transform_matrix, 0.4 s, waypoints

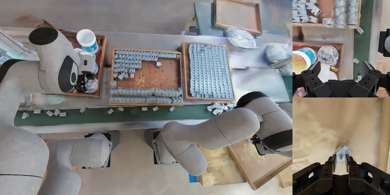R -26 -887 38, 6 -23 -97, 97 25 0, 20. L 331 229 315, 0 0 -100, -100 -1 0, 85. Camera 82 0 960, 24 -11 -96, -3 -99 10
right matrix: -0.240 0.969 0.058 -0.026 0.943 0.247 -0.225 -0.887 -0.232 0.001 -0.973 0.038; gripper: 0.020
left matrix: 0.006 -1.000 -0.003 0.331 -1.000 -0.006 0.000 0.229 0.000 0.003 -1.000 0.315; gripper: 0.085

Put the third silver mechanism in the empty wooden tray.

right matrix: -0.229 0.972 0.058 -0.023 0.943 0.236 -0.233 -0.890 -0.240 0.002 -0.971 0.043
